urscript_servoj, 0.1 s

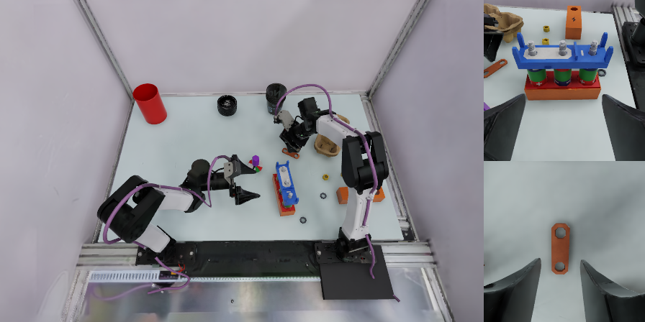R joints 14 116 84 -36 -20 -41, 421 -161 59, 26 42 -87, 86 -51 1, 46. L joints -37 87 22 60 47 3, 210 0 151, 11 -99 -5, -99 -11 1, 87. Camera -183 30 969, 51 1 -86, 0 -100 -2
servoj([0.2405, 2.0309, 1.4739, -0.6281, -0.3539, -0.7168]) # right
rq_move(122) # right
servoj([-0.6413, 1.5245, 0.3820, 1.0534, 0.8272, 0.0460]) # left
rq_move(3) # left

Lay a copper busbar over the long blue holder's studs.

servoj([0.2428, 2.0622, 1.4331, -0.5247, -0.3521, -0.7049]) # right
rq_move(121) # right
servoj([-0.6436, 1.5243, 0.3854, 1.0575, 0.8222, 0.0470]) # left
rq_move(1) # left
